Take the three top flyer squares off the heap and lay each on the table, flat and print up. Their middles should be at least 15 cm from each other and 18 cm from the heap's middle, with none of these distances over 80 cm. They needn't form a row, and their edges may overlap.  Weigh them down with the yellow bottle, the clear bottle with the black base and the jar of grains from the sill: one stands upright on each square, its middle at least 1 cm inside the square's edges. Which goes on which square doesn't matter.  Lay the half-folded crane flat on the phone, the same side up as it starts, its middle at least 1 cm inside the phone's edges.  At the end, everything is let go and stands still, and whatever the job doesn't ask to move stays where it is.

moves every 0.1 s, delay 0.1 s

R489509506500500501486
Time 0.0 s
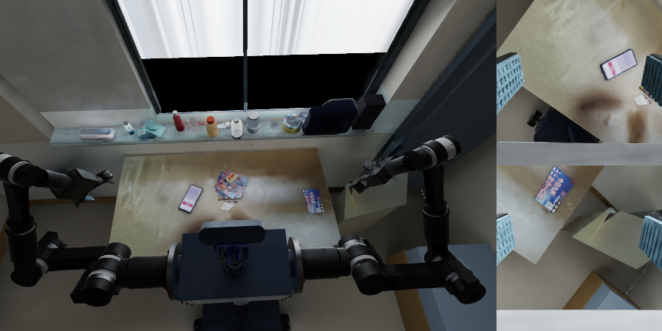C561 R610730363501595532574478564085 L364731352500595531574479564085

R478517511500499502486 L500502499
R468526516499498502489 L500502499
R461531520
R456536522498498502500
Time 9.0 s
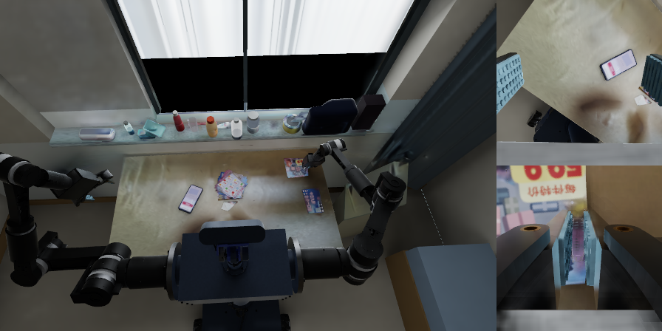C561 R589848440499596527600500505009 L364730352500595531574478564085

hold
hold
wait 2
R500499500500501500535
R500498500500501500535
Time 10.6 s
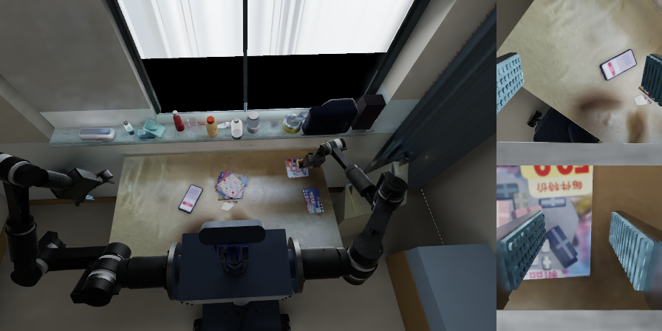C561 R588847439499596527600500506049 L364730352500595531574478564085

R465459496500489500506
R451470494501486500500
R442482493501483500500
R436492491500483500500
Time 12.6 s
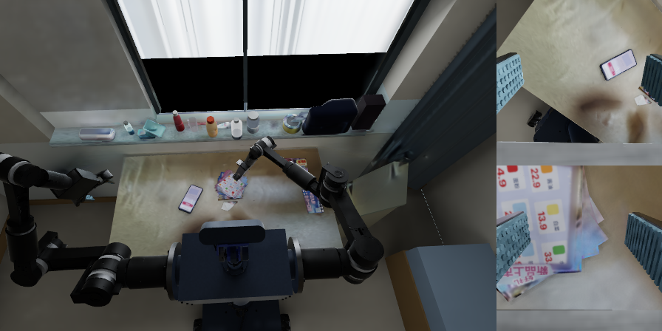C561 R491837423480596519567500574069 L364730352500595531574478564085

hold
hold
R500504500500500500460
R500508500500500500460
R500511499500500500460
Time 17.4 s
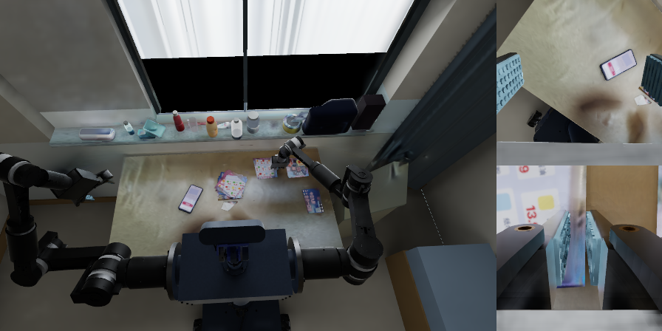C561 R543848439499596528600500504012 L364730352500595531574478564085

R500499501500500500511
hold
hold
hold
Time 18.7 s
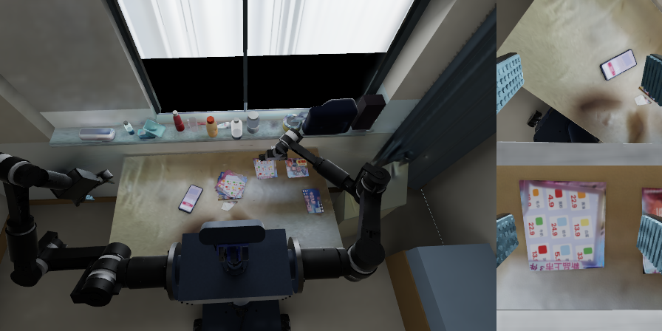C561 R532818438497591541600501506083 L364730352500595531574478564085

R464449501516497500500
R463448502516497501500
R463448503517497501500
R462449503517497500500
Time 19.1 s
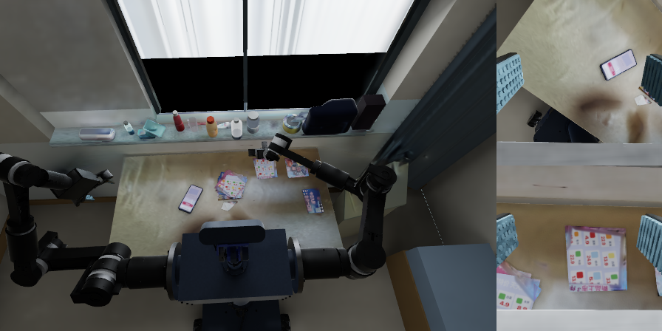C561 R519799439494580559600502508083 L364730352500595531574478564085

R461455511516497500500
R460458518516497500500
R463468523514498500500
R467477526511498500500
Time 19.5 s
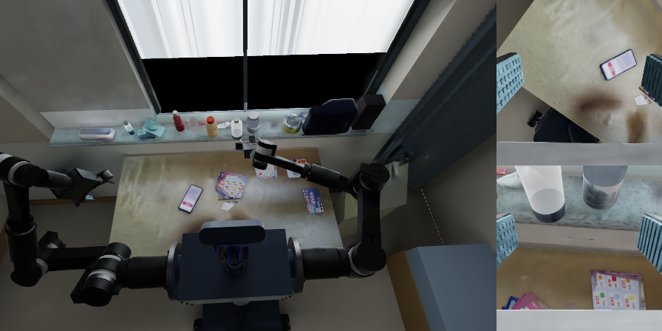C561 R501777444490562578599500512083 L364730352500595531574478564085

R472485525508498501500
R476490523506498501500
R483494519504499500500
R486495514504500500500
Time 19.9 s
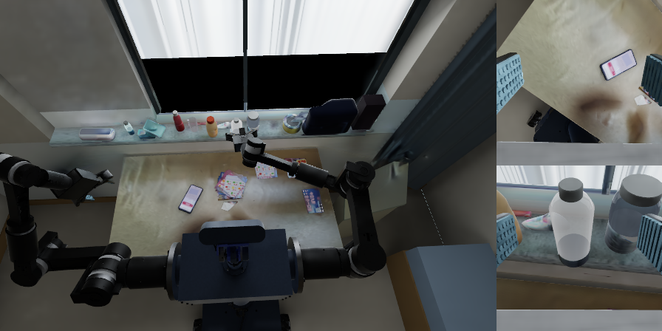C561 R490770454487552585599500515083 L364730352500595531574478564085

R493497507
R497500501
hold
hold
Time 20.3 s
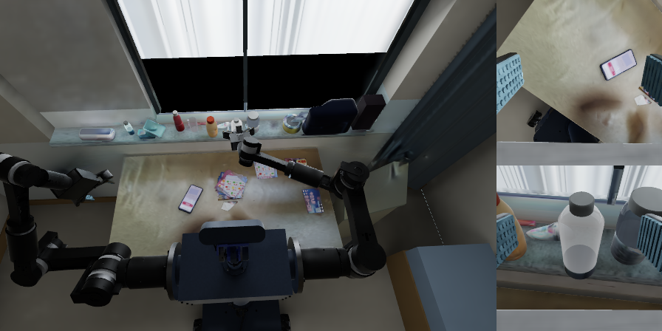C561 R487770457487549586599500515083 L364730352500595531574478564085

hold
R500508508
R500516515
R499524520
R498528523
R497527522
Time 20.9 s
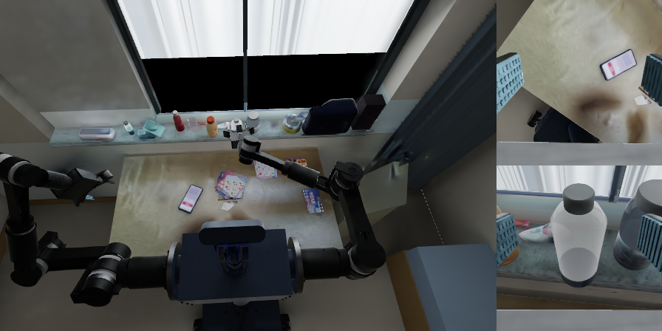C561 R487777464487549586599500514083 L364730352500595531574478564085

R497524519
R497520515
R497517512
R498512509
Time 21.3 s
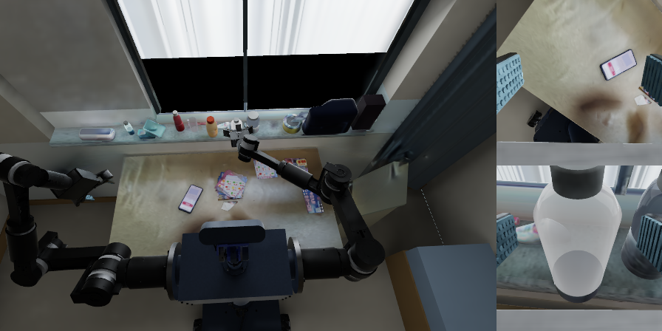C561 R486786472487549586599500514083 L364730352500595531574478564085

R498509506
R499504503
hold
hold
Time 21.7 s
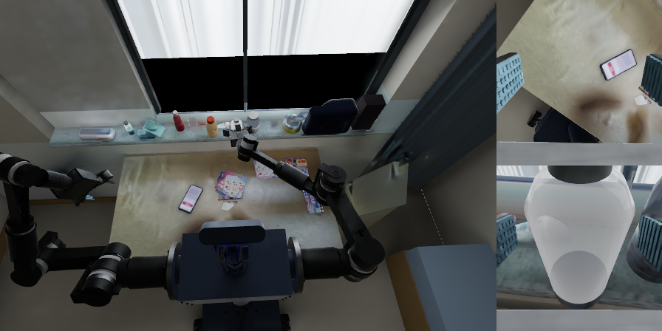C561 R485789474487549586599500514083 L364730352500595531574478564085

hold
R500500501500500500470
R500500500500500500470
R500500500500499500477
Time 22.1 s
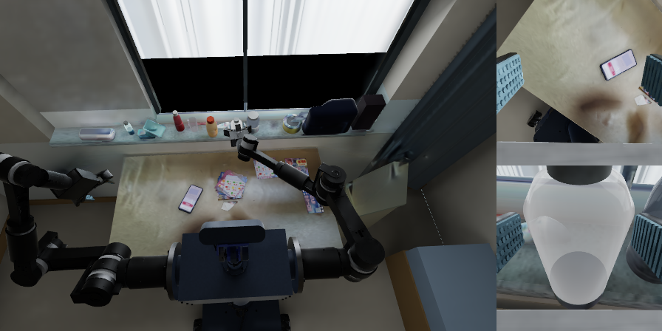C561 R485789474487549586599500514067 L364730352500595531574478564085

hold
hold
hold
R500500500500500500506
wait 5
R500488496
R500477492
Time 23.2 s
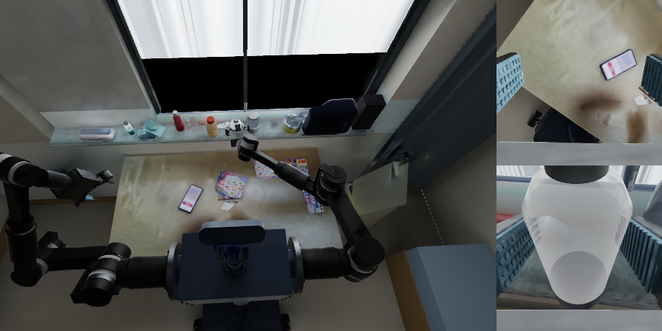C561 R485789473487550586599501515057 L364730352500595531574478564085

R503475479500503500500
R505476466500505500500
R512492455500509499500
R516506446500512499500
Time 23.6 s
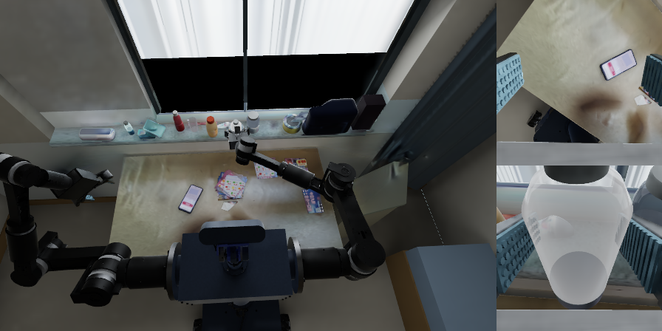C561 R486780462491550586600501510057 L364730352500595531574478564085

R530517454500510499500
R544522466500507500500
R558524484500507500500
R560525495500505500500
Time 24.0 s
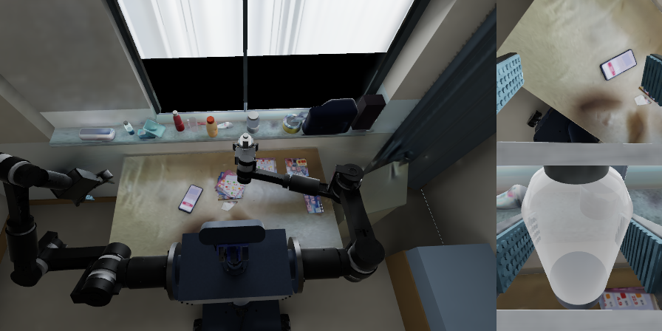C561 R501786445503550587600501496057 L364730352500595531574478564085

R562525499500505500500
R560525499500505500500
R561525499500504499500
R561525498500504499500
